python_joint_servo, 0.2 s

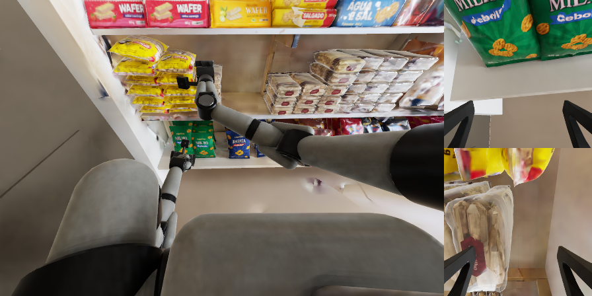R joints -45 -10 -51 -78 -67 55 -19, 696 130 225, 100 9 0, 0 0 100, 81. L joints 5 16 0 -96 0 40 0, 590 290 -206, 73 15 -66, -2 -97 -24, 89. Torso joints 478. Base. Camera 63 59 415, 70 0 -72, 0 -100 0
right.servo_j([-0.784, -0.178, -0.891, -1.362, -1.162, 0.954, -0.331])
right.gripper.move(0.081)
left.servo_j([0.085, 0.272, -0.004, -1.683, -0.008, 0.701, 0.004])
left.gripper.move(0.089)
torso.move(0.478)
base.move(0.000, 0.000, 0.000)

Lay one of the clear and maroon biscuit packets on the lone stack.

right.servo_j([-0.784, -0.125, -0.951, -1.473, -1.162, 1.030, -0.370])
right.gripper.move(0.090)
